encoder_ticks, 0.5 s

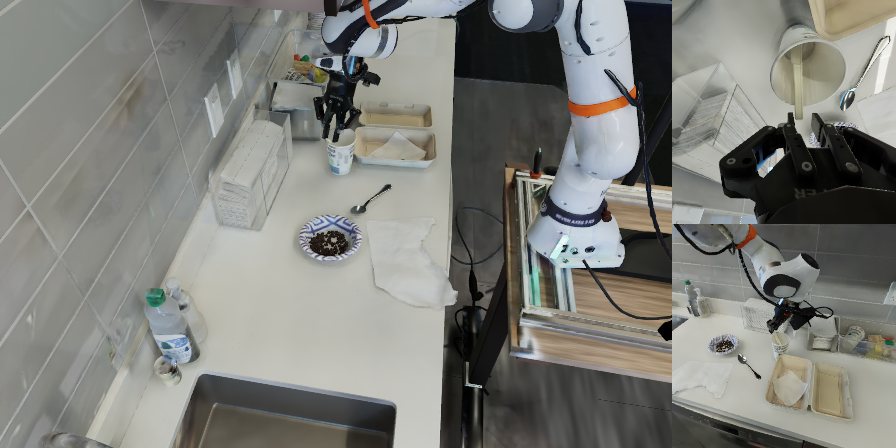R joints -6 24 -17 -110 41 124 -118, 595 -144 146, 14 41 -90, -93 36 2, 28. Camera 355 932 994, 14 -66 -73, -98 -20 0
1974,2327,1858,793,2518,3463,707,28

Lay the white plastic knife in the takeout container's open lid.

1976,2338,1861,785,2528,3496,696,28
